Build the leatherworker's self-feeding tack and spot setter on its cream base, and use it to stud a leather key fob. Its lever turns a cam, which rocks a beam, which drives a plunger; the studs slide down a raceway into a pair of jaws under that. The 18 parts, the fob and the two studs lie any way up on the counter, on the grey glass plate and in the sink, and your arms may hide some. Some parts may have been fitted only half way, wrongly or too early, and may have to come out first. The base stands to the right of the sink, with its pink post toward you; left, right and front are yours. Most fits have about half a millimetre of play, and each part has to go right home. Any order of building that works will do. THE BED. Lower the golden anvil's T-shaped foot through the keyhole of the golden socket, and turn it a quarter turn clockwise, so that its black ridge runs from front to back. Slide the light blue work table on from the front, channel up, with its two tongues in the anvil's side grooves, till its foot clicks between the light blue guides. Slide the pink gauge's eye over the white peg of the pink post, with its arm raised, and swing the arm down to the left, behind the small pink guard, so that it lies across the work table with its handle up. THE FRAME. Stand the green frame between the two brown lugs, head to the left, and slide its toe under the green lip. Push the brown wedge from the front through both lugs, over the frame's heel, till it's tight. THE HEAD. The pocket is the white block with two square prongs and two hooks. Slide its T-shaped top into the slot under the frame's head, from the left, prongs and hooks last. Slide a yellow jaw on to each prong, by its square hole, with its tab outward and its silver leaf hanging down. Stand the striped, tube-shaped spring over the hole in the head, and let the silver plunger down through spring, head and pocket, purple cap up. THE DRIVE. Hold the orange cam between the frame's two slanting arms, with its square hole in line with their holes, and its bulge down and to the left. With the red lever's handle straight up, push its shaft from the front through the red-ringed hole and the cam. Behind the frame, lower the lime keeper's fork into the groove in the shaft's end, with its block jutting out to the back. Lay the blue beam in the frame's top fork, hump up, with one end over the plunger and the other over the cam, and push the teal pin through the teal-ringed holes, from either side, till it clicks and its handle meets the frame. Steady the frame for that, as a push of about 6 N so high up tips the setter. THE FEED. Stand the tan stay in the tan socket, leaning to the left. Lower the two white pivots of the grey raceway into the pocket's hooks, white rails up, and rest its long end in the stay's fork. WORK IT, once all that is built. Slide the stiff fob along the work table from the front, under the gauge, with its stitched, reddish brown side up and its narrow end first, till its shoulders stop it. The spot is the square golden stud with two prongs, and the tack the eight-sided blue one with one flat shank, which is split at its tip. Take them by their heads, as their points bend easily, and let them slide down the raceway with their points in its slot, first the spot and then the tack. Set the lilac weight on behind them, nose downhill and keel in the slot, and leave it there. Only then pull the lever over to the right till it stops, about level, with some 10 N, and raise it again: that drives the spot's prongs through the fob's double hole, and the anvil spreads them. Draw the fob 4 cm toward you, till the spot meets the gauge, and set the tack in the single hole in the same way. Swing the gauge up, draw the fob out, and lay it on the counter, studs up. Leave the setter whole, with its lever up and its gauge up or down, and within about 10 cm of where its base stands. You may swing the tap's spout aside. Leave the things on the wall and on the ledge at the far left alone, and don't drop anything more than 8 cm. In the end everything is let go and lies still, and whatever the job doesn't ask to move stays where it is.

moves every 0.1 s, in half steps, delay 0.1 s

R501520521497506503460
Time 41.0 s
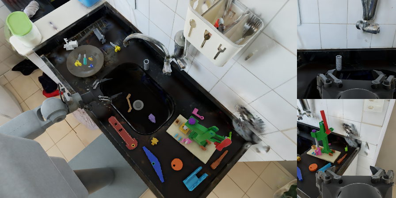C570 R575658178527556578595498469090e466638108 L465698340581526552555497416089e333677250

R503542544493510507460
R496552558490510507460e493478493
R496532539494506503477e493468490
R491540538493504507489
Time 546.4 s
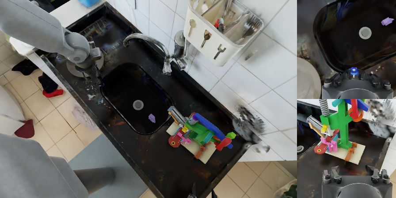C570 R554693231521571568595500470069e482622108 L445707345513599500526496403019e396555336

L557474477502524490490e506492492
L562474473502526490490
L556476478503524492490
L556476481503524492490
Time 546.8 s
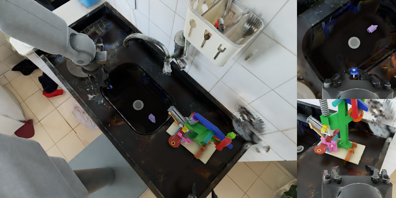C570 R554693231521571568595500470069e482622108 L457702340519598498508496400019e398553334

L562474478503526489490
L557476482503522489490
L557476482503522492490
L563472480503526492490
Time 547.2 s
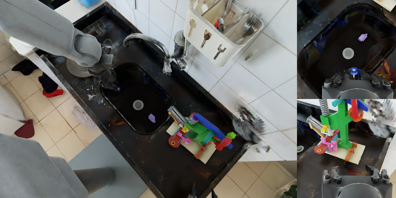C570 R554693231521571568595500470069e482622108 L467698335525597496491498400019e401552333

L559474481502524490490
L556478481502524490490
L562476478503526489490
L556478481503522492490
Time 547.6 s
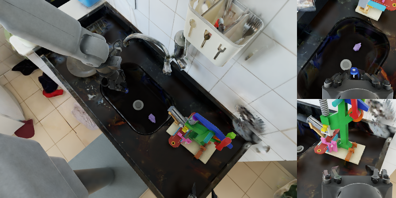C570 R554693231521571568595500470069e482622108 L478693330530595492473500404019e404551331

L556478481503522492490
L563474477503526489490e510512507
L556476481503524492490e504514513
L556478481500522492490
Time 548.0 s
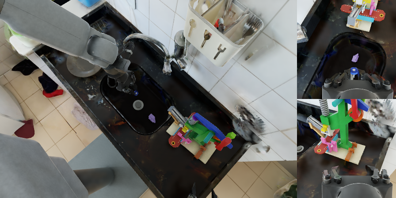C570 R554693231521571568595500470069e482622108 L489689325534593488457505410019e407551330

L563474477502526490490
L557476480503522492490
L557478480503522492490e514516509
L563478477502524490490e513524517
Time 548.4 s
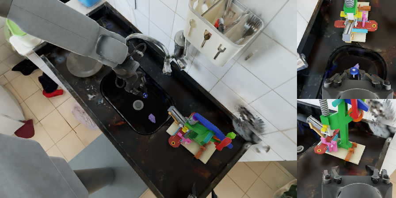C570 R554693231521571568595500470069e482622108 L500684321537592484443508418019e411553330

L560478477500522489490
L563488477499516493490
L565502473496512496490
L573506470495510494490e540548520
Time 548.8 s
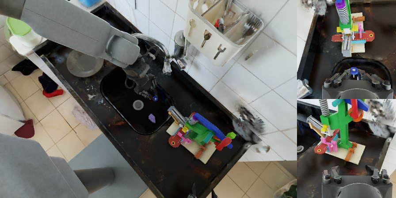C570 R554693231521571568595500470069e482622108 L511682315539589478432511427019e415557332

L569516471493504498490e539562527
L568524470489498500490
L562526473490496501490
L542518483493498501490
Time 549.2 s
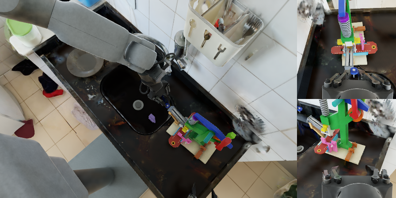C570 R554693231521571568595500470069e482622108 L524685309539588472431507428019e423567335

L534514487494498500490e516546518
L534514490494496500490e512552522
L532514484493496501490
L527510488
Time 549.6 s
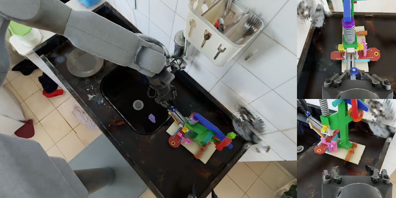C570 R554693231521571568595500470069e482622108 L530689306539587468432504427019e428575337

L523508492497498500490
L519508494e507530510
L516506496497498500490e504530510
L514504492
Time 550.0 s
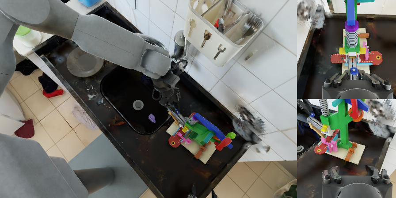C570 R554693231521571568595500470069e482622108 L534691304538586467433502426019e431579337

L516504496497498500490
L516506494
L510504496
L504502499e501514504
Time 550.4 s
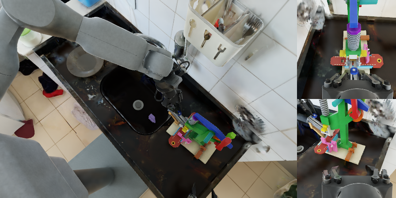C570 R554693231521571568595500470069e482622108 L536692303539586466433501426019e432582337

L504500502e500512506
hold
hold
hold
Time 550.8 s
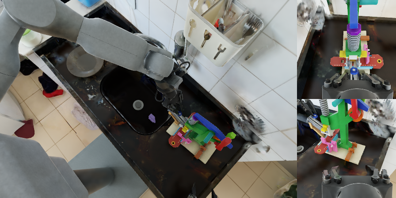C570 R554693231521571568595500470069e482622108 L536692303539586466433501426019e432583338

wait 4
L497504500
L496508501497500500490
L494512503
L494512505496500498490
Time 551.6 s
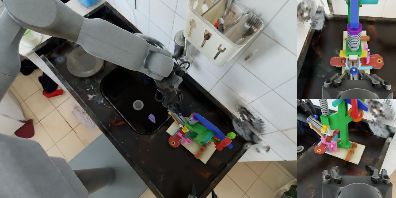C570 R554693231521571568595500470069e482622108 L536693303539585465433500426019e432584338

L495510507e487520515
L494512508497500497490e485522516
L497510503
L497508503
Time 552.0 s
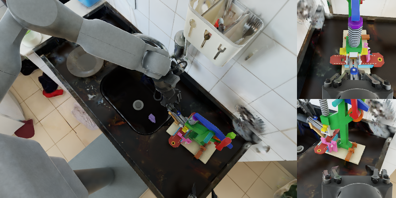C570 R554693231521571568595500470069e482622108 L535695304540584464433500426019e430587341

L496508501
L496508504
L493510504
L494510503
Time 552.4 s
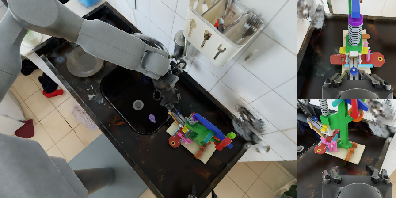C570 R554693231521571568595500470069e482622108 L535696304540584463433500426019e430588341

L496508501e494512508
L497504503e494512505
hold
hold
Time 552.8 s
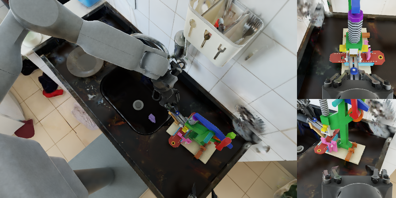C570 R554693231521571568595500470069e482622108 L534697305540584463433500426019e429590342

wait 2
L499502501
L499504501
L496506501500500497490
L497508503
L497506500
L499504499
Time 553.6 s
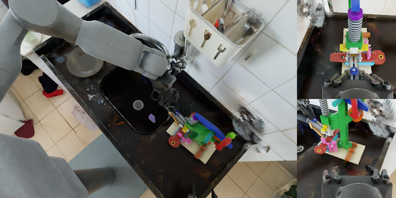C570 R554693231521571568595500470069e482622108 L534698305541583463433501426019e428590343

Le496508504
hold
hold
hold
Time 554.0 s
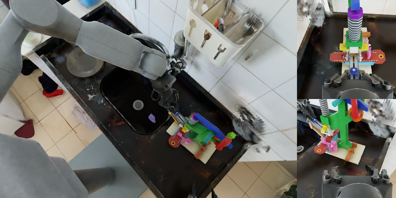C570 R554693231521571568595500470069e482622108 L534698305541583464433501426019e428591343

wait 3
L501500501499500499516
L501500501499500499516
L499500501500500500514
hold
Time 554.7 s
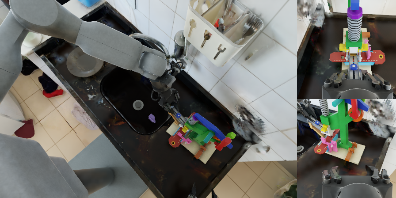C570 R554693231521571568595500470069e482622108 L534698305542583463433501426031e428592343

hold
hold
hold
hold
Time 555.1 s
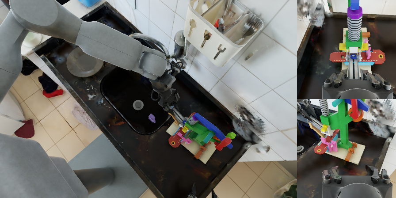C570 R554693231521571568595500470069e483622108 L534698305542583463433501426034e427591344

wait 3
R479500522 L497492503
R459500544 L493484507
R443498559 L491480511
R445500559499500501500e548472513 L487472512
R447502560e562464519 L481466515
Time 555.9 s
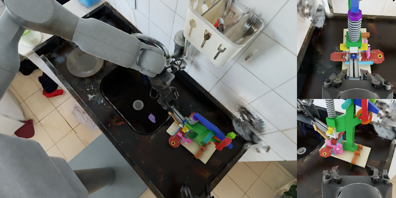C570 R548693238523571567595500468069e486622109 L532695306542583463433501426034e425589344

R440508559496498504500 L481462518
R443512559494500505500 L462470524500492500500
R448514562493502504500 L445476532500486500500
R450514563493502504500 L434480531500484500500
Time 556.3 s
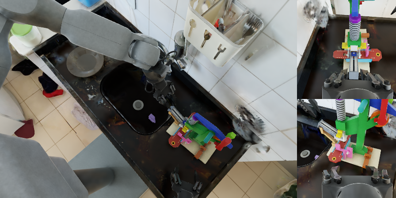C570 R539694249523573564594501465069e498617114 L527688311544583465436501423034e418585346

R464508541 L458490514500492500500
R466516540496500501500 L458490514499492499500
R469526546493506504500 L447486525499488499500
R451536556490502507500 L435480536500484500500
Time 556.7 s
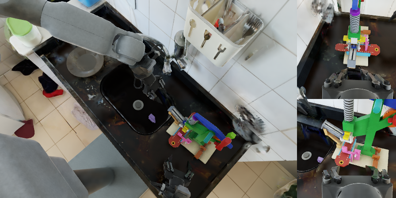C570 R533697258524576561592502461069e513614124 L517685316547582468442502418034e405582350

R467522538493498501500 L460488515499490501500
R468524536491500503500 L460488515500490500500e459476497
R466528545491506505500 L448486526500486500500e442474496
R455532558490504504500e577492633 L435480536500484500500
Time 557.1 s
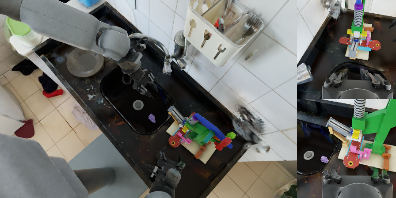C570 R527702266524579556590503457069e529608141 L508681321550582473450502413034e393580351

R467522538493500501500e545504584 L460490518500492500500
R463522540493500504500 L460490515500490500500
R466524545491508505500 L447484525500486500500e438482489
R457524562491506505500 L435480533499484499500e424482486
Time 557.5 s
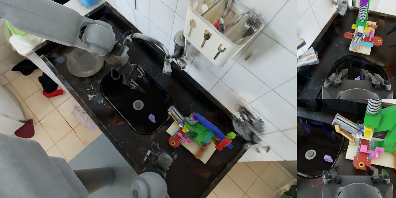C570 R521707274524583550588503452069e539608161 L498678327553582477458502409034e381578350

R469516543 L461488520500492500500
R472520540496502501500 L461490520500490500500
R470532544493508504500 L448484526500486500500
R457538556491506505500 L436480534499482499500e422494477
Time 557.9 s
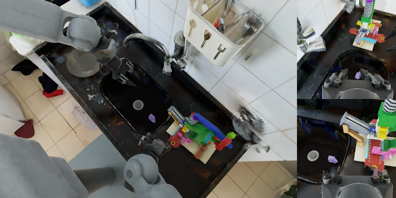C570 R515711282524586545585503448069e544609180 L489674332555581482466502406034e369575348

R473522539 L461488517500490500500e461478479
R472526537496502504500 L486498505
R470538541493506504500
R464544552493506504500 Le513474491
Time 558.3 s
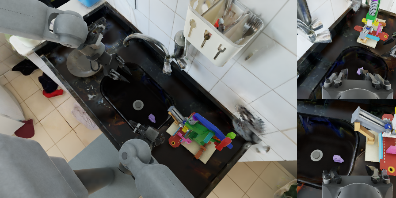C570 R510717290523589540583503445069e544613196 L483672335556581485471502404034e361573345

R461548552493506504500 Le516466488
R464552550493506504500 L497502503
R464552547491506505500
R470556541491506505500
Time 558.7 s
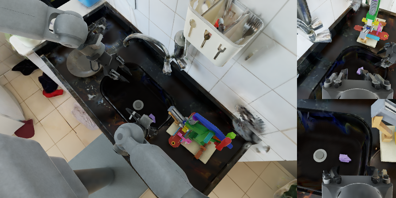C570 R503726299523591534580502440069e541620213 L482672335556581485471502404034e363570344

R476562539493508504500 Le516468488
R476566533493508504500 Le520464487
R484570523491508505500 L498500504
R494572517490510507500
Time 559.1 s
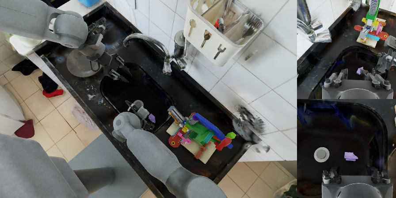C570 R499738306522594528577501436069e536627224 L483672335556581485471502404034e365567343

R502570511490510507500
R501544507496506504500
R503536503497504503500 Le515476489
R504536502497504503500 Le515476489
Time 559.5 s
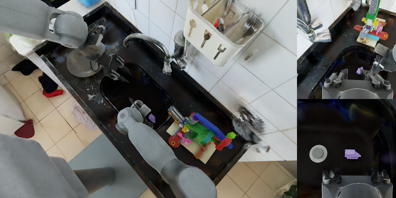C570 R499749308519596522573501432069e532634229 L483672335556581485471502404034e365566342

R506538497496504501500
R503530497496504501500
R501524499e493526495
R501520499e493526493
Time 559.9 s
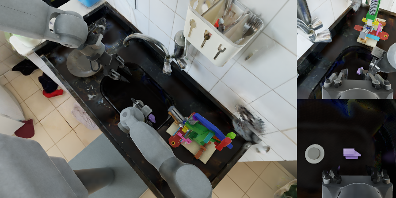C570 R500755308519596519572500430069e531637230 L482672335556581485471502404034e366564341

R502518496497502503500
R504516496
R504512502 Le507486493
R500514500499502501500 Le507486493
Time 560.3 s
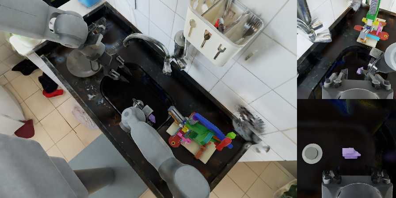C570 R501758308518597518571500430069e530640229 L483672335556581485471502404034e367564341

R501512499
R501508499
Re497510494
Re499510496
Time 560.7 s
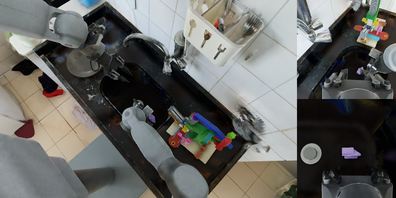C570 R501760308518597517571500429069e529641229 L483672335556581485471502404034e367562341

hold
R504502499
R504500499
hold
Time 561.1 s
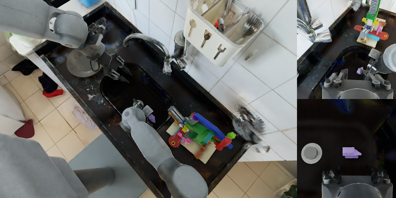C570 R500760308518597517571500429069e529642229 L483672335556581485471502404034e368562341

hold
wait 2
R512514513
R523524525
R522522523
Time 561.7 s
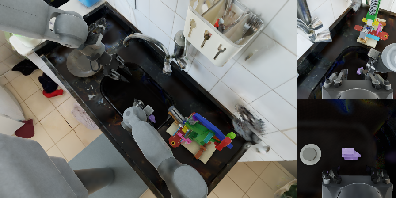C570 R502762309518597517571500429069e529643229 L483672335556581485471502404034e368562340

R512522516
R507524513
R507524510
R504518507e489522500
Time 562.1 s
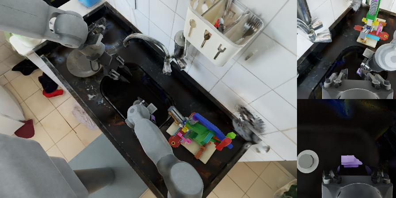C570 R506766312518597517571500429069e527645231 L483672335556581485471502404034e368562340

R503514506e490522498
R501514504
R503508503
R498506504
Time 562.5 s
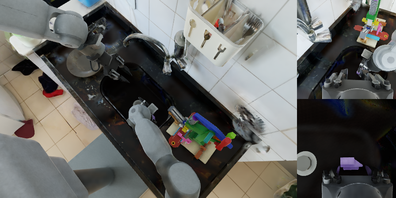C570 R507769313518597517571499429069e525648231 L483672335556581485471502404034e368562340

R497510506
R498512504
R500510503e492518497
R499506501e493516495
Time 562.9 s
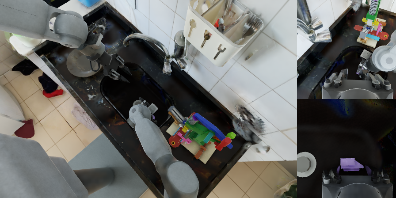C570 R507770314518597517571499429069e525649231 L483672335556581485471502404034e368562340

R497504500
hold
hold
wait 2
R500500500499500499460
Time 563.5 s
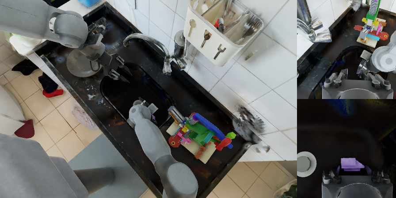C570 R507771314518597517571500429069e524650230 L483672335556581485471502404034e368562340

R500500500499500499460
R497500503500500500460
R499500501500500500460
R499500501500500500460
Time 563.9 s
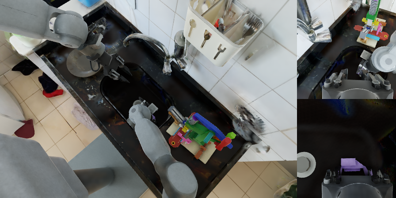C570 R507771314519597517571499429056e524650231 L483672335556581485471502404034e368562341

R499500501500500500460
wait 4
R500492500 L493508501506512492508
R500484500 L487514501515524484508
R503462500 L479522498515528481506
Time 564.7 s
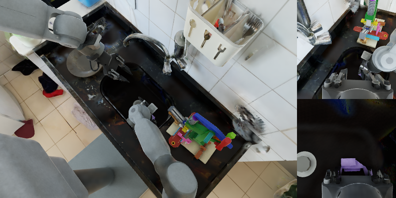C570 R506771314518597517571499429056e524650231 L482673336559579485466508406038e366563341

R507446502 L480520494513528482500
R488436511507494502490 L480518496512522486500
R468434516511490503490 L486514497510518488500e469528504
R458436517514488503490e521486472 L487512498510518488500e472530505
